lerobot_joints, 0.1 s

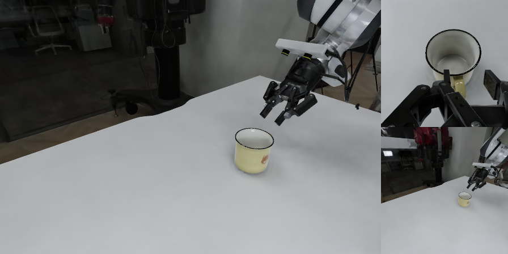R joints -23 41 -3 -104 53 114 41, 575 -92 119, 9 74 -67, 98 -17 -6, 49. Camera 288 402 421, 67 -52 -52, -62 -78 -2
{"j1.pos": -22.9, "j2.pos": 41.2, "j3.pos": -2.5, "j4.pos": -103.7, "j5.pos": 52.6, "j6.pos": 113.6, "j7.pos": 40.8, "grip.pos": 56}

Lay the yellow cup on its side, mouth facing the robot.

{"j1.pos": -26.1, "j2.pos": 49.1, "j3.pos": -1.5, "j4.pos": -94.1, "j5.pos": 50.2, "j6.pos": 105.2, "j7.pos": 36.8, "grip.pos": 56}
